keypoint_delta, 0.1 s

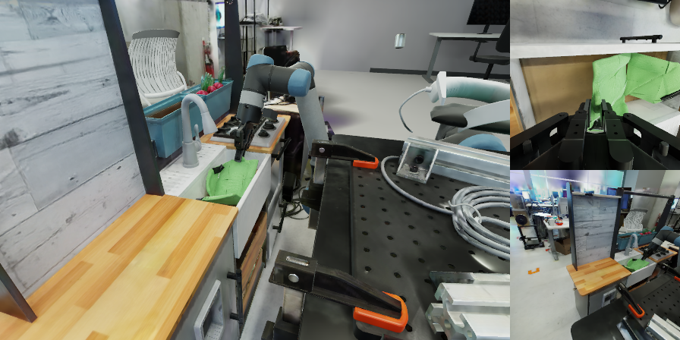R -48 377 767, -23 90 -37, -27 -42 -87, 13. Camera 752, 0 49 87, 100 0 0

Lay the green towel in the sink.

R488512496523508529528526548
